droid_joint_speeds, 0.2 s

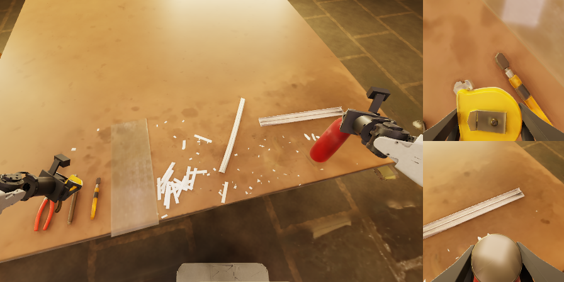R joints -27 -74 52 116 -94 -7 -54, 577 -390 277, 79 -22 -57, -26 -96 1, 40. L joints 46 88 -92 -93 65 16 16, 417 559 90, 38 -21 -90, -48 -88 1, 54. Torso joints -177. Base. Head 0 58. Camera 159 63 810, 52 0 -85, 0 -100 0

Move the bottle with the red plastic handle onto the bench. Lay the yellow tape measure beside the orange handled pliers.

[-0.03, 0.07, 0.02, 0.03, 0.04, -0.07, -0.05, 1.00, -0.02, 0.06, -0.01, 0.25, -0.01, -0.13, 0.24, 0.86, 0.000, 0.000, 0.000, 0.00, 0.00, 0.00]
